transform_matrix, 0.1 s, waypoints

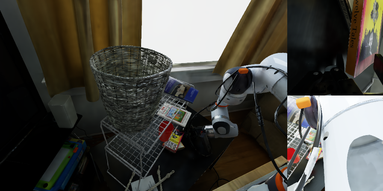R 521 -77 31, 55 66 -50, 33 38 86, 44. Camera 24 455 868, 73 -31 -61, -35 -94 5
matrix: -0.765 0.330 0.553 0.521 0.644 0.380 0.664 -0.077 0.009 0.864 -0.503 0.031; gripper: 0.044

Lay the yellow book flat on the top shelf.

matrix: -0.758 0.330 0.562 0.521 0.652 0.379 0.657 -0.077 0.004 0.865 -0.503 0.024
